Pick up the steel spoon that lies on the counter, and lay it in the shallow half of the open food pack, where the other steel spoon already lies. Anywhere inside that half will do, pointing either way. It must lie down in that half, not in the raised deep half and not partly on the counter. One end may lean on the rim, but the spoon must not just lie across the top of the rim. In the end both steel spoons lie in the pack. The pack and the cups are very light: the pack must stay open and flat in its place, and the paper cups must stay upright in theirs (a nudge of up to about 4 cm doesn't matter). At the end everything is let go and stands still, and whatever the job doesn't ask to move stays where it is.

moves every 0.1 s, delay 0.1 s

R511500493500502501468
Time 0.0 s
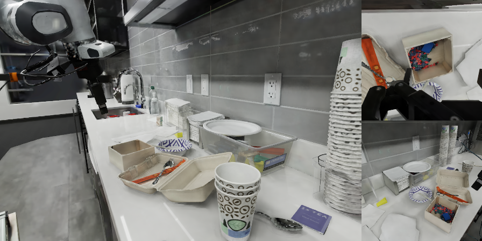C513 R434530420507595530453476585087e367435306

R521500486499503502468
R540500474499507504470
R555500464498509505480
R567499455496512507489
R573498452496515509500
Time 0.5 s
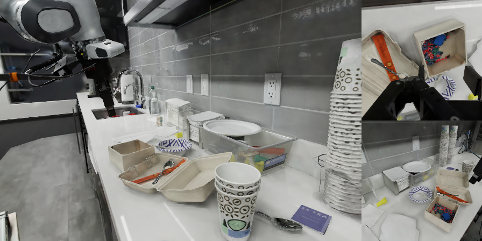C513 R451531409507596529466475591056e369434309

R576496453495517511500
R577496454495519512500
R578497455494520514500
R579498456494521514500
R579499456494523515500
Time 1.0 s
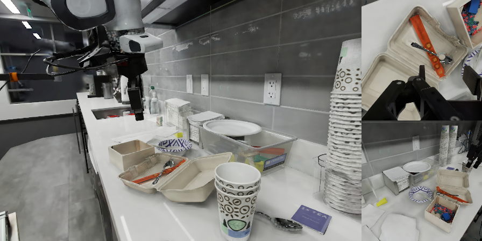C513 R476530392501597524492476597056e378431316

R580499456494524515500
R580499456493525516500
R581499456493525516500
R582498456493525516500
R583499456493525515500
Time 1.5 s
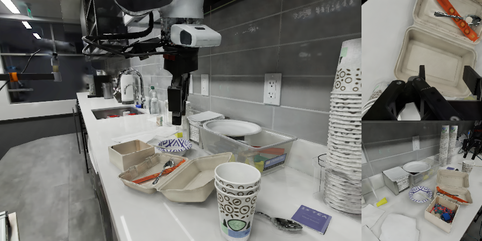C513 R506529372490597520529483594056e402431327

R583499456493524515500
R584498456494523514500
R585498457495521513500
R586498458496519513500
R584510460497516511500
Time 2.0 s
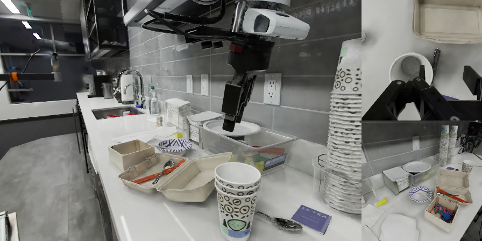C513 R534530353482597518555495583056e428440333

R583522461498513509500
R566548472499509507500
R550567483499505505500
R529574495499502504500
R516571504
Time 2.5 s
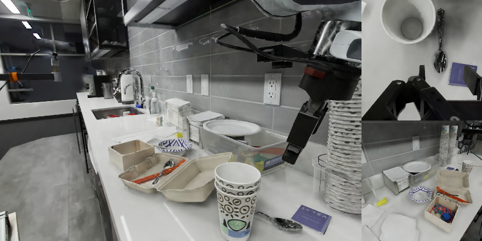C513 R552551343476595517563502578056e450456335

R510556507
R507541507
R505521506502499497500
R504507504502500497500
R503498504502500498500
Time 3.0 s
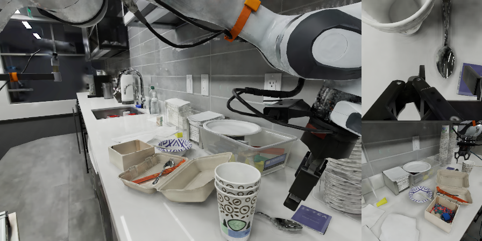C513 R553566344475595517563503578056e456463336

R502495504
R502495504
R502495504
R502496503
R501496501
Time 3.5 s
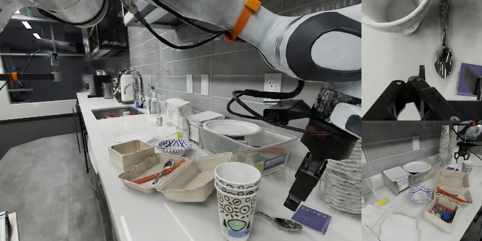C513 R554565345476595518563501578056e456463336

R500497500
hold
hold
hold
R498501499
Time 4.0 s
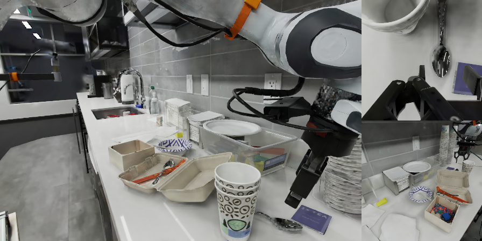C513 R554564345476595518563501578056e455462336

R498501499
hold
hold
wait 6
R500515504500500499493
R499528508500500499493
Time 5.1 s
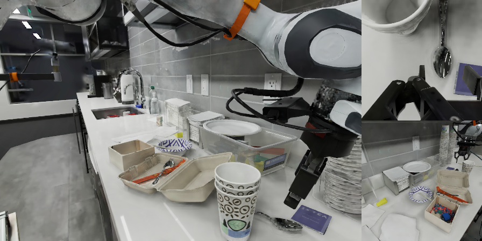C513 R554565345477596518563500578055e455463337

R498533510500500500494
R497535510
R499533508
R500529507
R501525506
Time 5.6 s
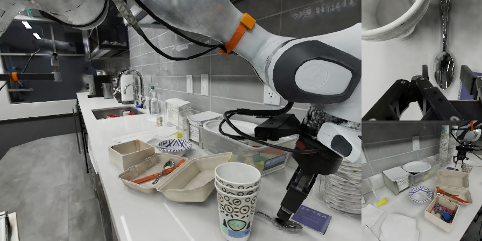C513 R552575347477596518563501577049e456464338

R502519505
R503516505
R503514505
R503513505
R502514505
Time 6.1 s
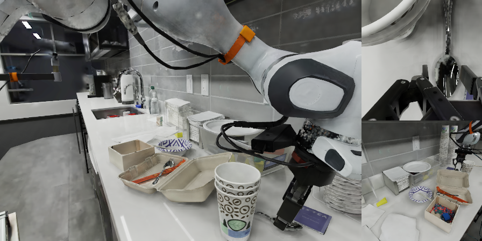C513 R551580348477596518563501577049e457465339

R502514505
R502514505
R502513505
R503510505
R504508504
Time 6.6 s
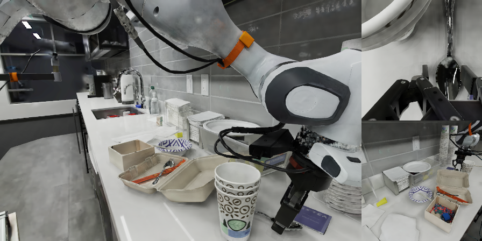C513 R550583348477596518563501577049e457466339

R504507504
R504506504
R504506504
R504506503
R504504501
R505502500
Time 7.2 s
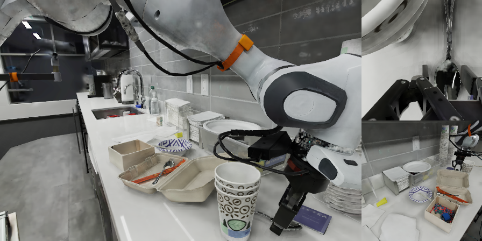C513 R550584349477596518563501578049e458466339

R504501499
R503501499
hold
hold
hold
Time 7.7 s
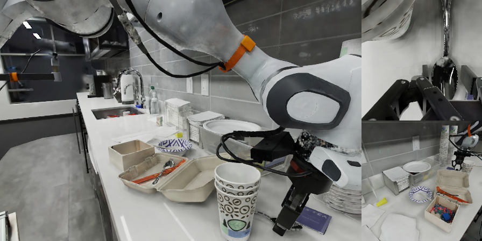C513 R552584349478596518563500578049e458467339

R498501500
R498500500
R497501499500501501460
R496501499500501501460
R496501499500501500460
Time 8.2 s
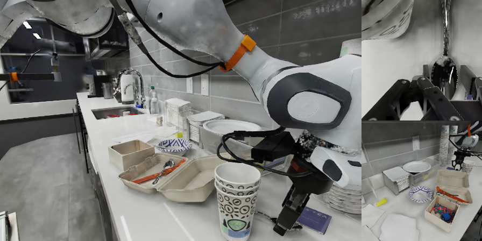C513 R552584349478596519563500577036e458467339

R496502500500500500463
R496502501500500500465
R496502501500500500465
R497494500500500500465
R499485500
R502467499
R504449498
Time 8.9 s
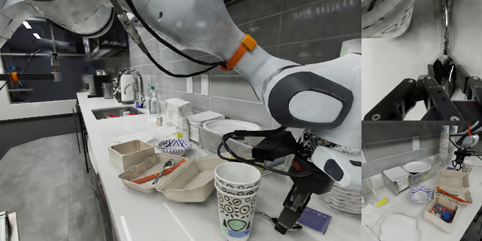C513 R553581349478596519563499578035e458466338

R506427496
R506411494
R497402499
R489400506497502501490
R468417522497496501490
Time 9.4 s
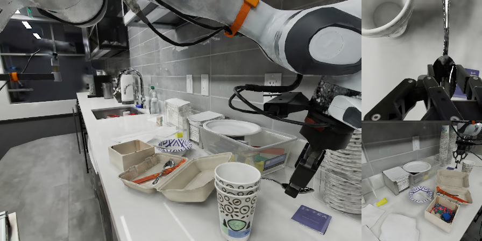C513 R556555350478595521562497578035e454461337

R450435536497489501490
R435464546498479501490
R425486550499471501490
R422501545500464501490
R425508539501460500490
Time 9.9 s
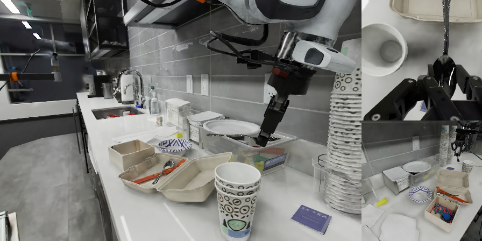C513 R536542370470594514534496594035e442450341

R430509534502458498490
R435509532502457497490
R437508531503456496490
R439507531503456496490
R440506530503456495490
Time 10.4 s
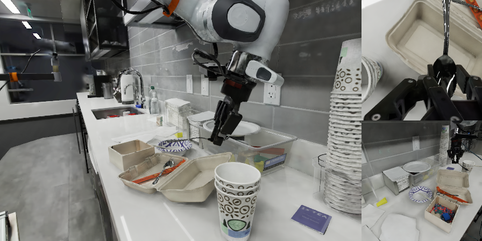C513 R515547387465593501479491597035e433444345

R441506530504456495490
R440508531504456495490
R440510531504456496490
R439515533503458495490
R438518535503459495490
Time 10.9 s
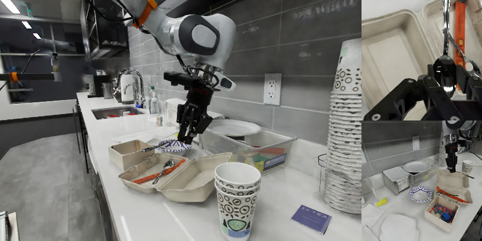C513 R496552402467594490435485575035e427441348

R442521533503466495490
R446521531502472495490
R457518522501482496490
R467515515501489496490
R482508505501494496490
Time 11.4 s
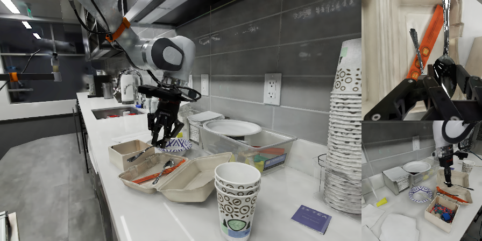C513 R476561417472594483415483550035e422440352

R493503498500497495490
R498500495500498496490
R500498494500499496490
R500498494500499496490
R500498494500499496490
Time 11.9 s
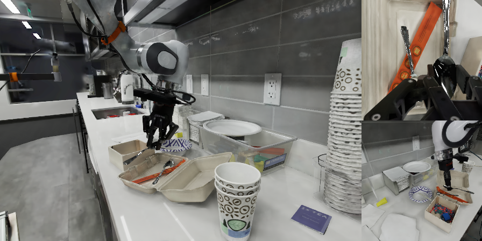C513 R474563418472595483414483549035e421440353

R499497494500499496490
R498496495500499497490
R498496496
R499497498
hold
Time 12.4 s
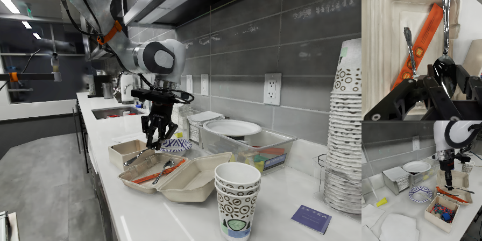C513 R474562417476596483413486548035e419439352

hold
hold
R501502501
R501501501
R500501502
R500501502
R500501502
R501501502
R501501501
R501501501
R501501501
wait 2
R501500502
R501500502
hold
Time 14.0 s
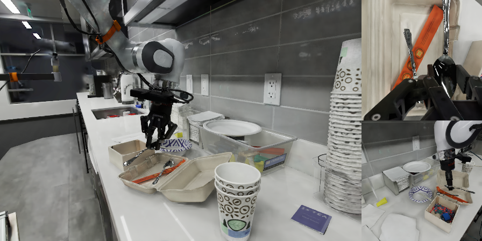C513 R474562416476596483413486548035e419438352

hold
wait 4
R504505506
R509511513
R512522517
R512531518501499499490
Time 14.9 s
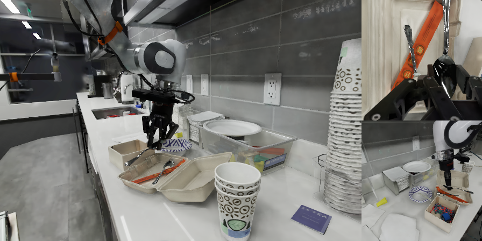C513 R476565419476596484413486548035e422441354

R509537513
R505537508
R503530504
R503523502
R502514502
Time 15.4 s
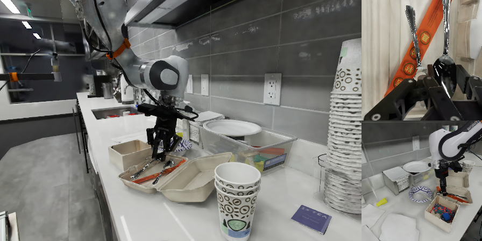C513 R477577422476596484413486547035e427445358

R502509501
R502504501
R502501501
hold
hold
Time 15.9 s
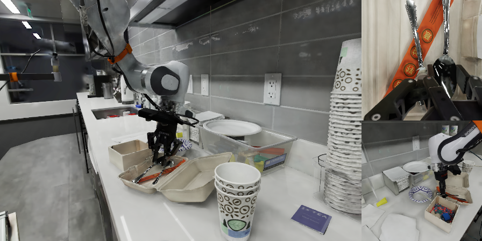C513 R478579422476596484413486547035e428446359

hold
hold
hold
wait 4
R500500499500500500514
R500500499500500500513
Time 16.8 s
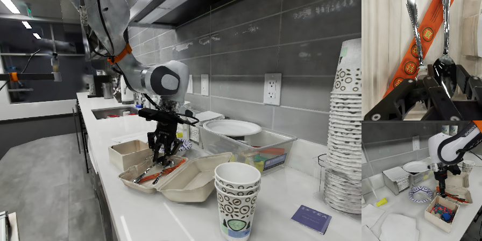C513 R478579422477596484413487547035e428446360

R500499499500500500513
R500499499500500500508
R499487499
R499476500
R499451499500500500540
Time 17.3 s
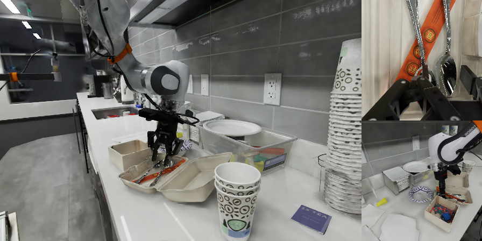C513 R479578423477596484413487547048e427445359

R497430498499500501540
R495422496499500502538
R493423496499500502529
R491441496500501502520
R490458496500501503511
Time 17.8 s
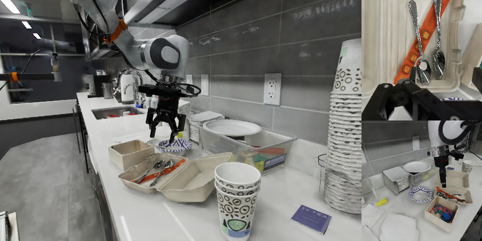C513 R481555423480597484412489547086e421440354

R489477497500501504500
R489489497499501504500
R490495498499501504500
R490496498500501504500
R491496499500501504500
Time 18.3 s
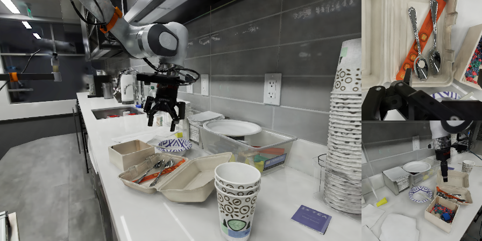C513 R480550423480597484412489547088e419438352

R491496499500501504500
R492496499500500503500
R495496500
R497496500
R499496500
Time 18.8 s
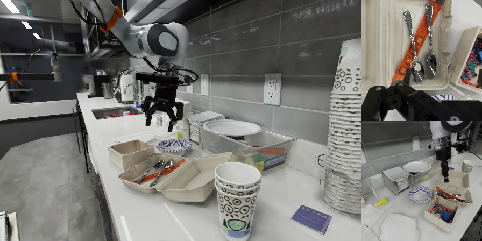C513 R478550422477596484413487548088e418438352

R500498499
hold
hold
hold
hold
hold
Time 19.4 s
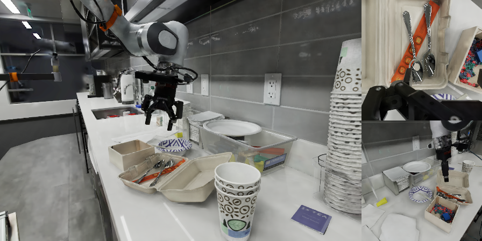C513 R478549422477596484413487548088e418438352

hold
hold
hold
hold
hold
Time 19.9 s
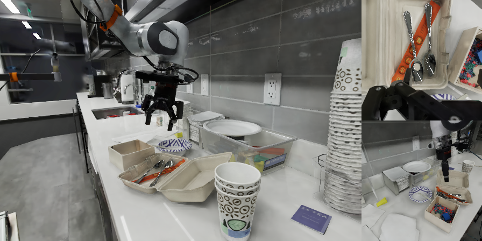C513 R478549422477596484413487547088e418438352

hold
hold
hold
hold
hold
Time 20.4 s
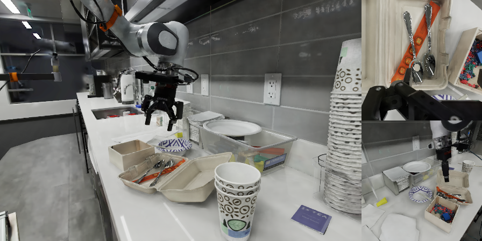C513 R478549422476596484413487547088e418438352

hold
hold
hold
hold
hold
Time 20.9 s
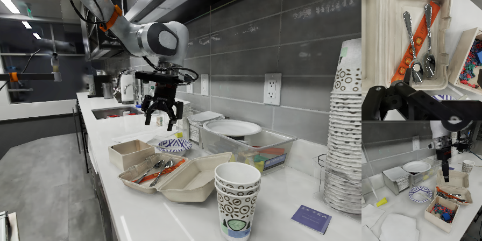C513 R478549422476596484413486547088e418438352

done
